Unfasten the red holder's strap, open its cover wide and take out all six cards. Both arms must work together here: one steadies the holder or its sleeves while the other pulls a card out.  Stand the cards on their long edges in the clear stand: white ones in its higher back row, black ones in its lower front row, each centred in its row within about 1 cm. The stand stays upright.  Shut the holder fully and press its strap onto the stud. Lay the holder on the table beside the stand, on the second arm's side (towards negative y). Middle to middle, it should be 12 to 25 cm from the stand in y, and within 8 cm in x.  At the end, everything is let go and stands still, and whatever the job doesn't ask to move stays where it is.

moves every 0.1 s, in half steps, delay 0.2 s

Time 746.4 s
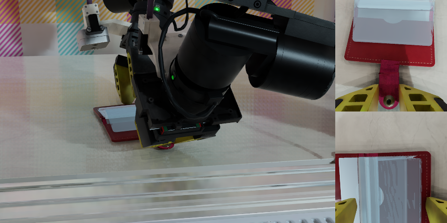C517 R486547404477588459469533589070 L499545371475571566593499536019

R491508507516500502500 L502502498491498495490
R491508505516500502500 L502502498491498495490
R494508503516500502500 L500502498491498495490
R494508503514498502500 L502502498491498495490
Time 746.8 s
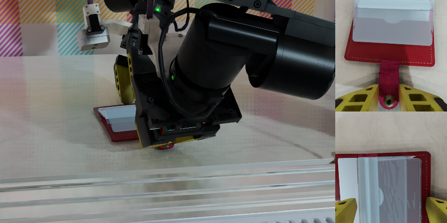C517 R486547404476588460469532590070 L499545371475571566593499536019

R494506501514498500500 L502502498491498495490
R494506501512498500500 L500502498491498495490
R494506501512498500500 L502502498491498495490
R494506501512498500500 L502502498491498495490
